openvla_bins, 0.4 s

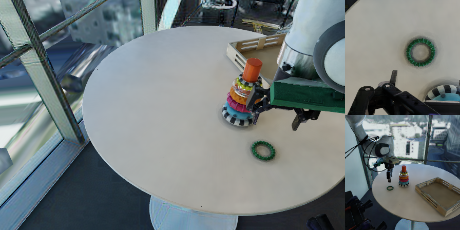R 246 25 571, 0 71 71, -98 -15 15, 88. Camera 524, 0 -70 -72

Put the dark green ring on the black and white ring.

130 177 170 128 128 128 254
